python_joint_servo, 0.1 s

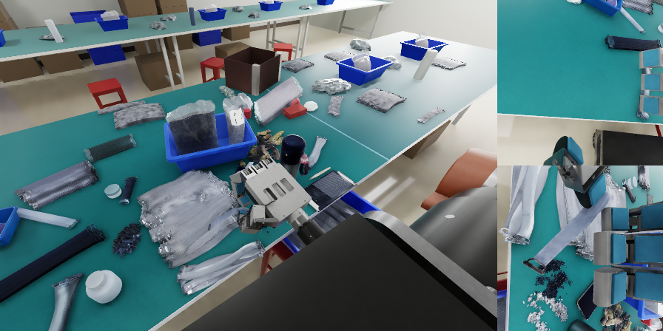R joints 77 -105 42 103 -111 -36 -98, 411 -193 172, 30 12 -95, -85 48 -21, 0, tips -98 -75 129, -85 -90 120, -50 -87 90, -26 -102 86. L joints -140 24 -24 100 -3 83 126, 289 569 192, 29 18 -94, 68 -73 7, 101, tips -103 47 144, -132 166 143, -104 184 141, -72 195 139. Torso joints 487. Base. Head -32 44. Camera 119 -31 649, 61 -38 -69, -53 -85 1
right.servo_j([1.346, -1.839, 0.728, 1.800, -1.931, -0.624, -1.703])
right.gripper.move(0.000)
right.move_thumb(-0.098, -0.075, 0.129)
right.move_index(-0.085, -0.090, 0.120)
right.move_middle(-0.050, -0.087, 0.090)
right.move_ring(-0.026, -0.102, 0.086)
left.servo_j([-2.441, 0.413, -0.417, 1.743, -0.047, 1.446, 2.204])
left.gripper.move(0.101)
left.move_thumb(-0.103, 0.047, 0.144)
left.move_index(-0.132, 0.166, 0.143)
left.move_middle(-0.104, 0.184, 0.141)
left.move_ring(-0.072, 0.195, 0.139)
torso.move(0.487)
base.move(0.000, 0.000, 0.000)
head.move(-0.558, 0.769)

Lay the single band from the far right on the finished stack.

right.servo_j([1.424, -1.823, 0.657, 1.780, -1.722, -0.619, -1.852])
right.move_thumb(-0.098, -0.074, 0.129)
right.move_index(-0.086, -0.091, 0.121)
right.move_middle(-0.050, -0.086, 0.089)
right.move_ring(-0.026, -0.102, 0.085)
left.gripper.move(0.102)
left.move_thumb(-0.102, 0.047, 0.144)
left.move_index(-0.131, 0.166, 0.143)
head.move(-0.555, 0.768)
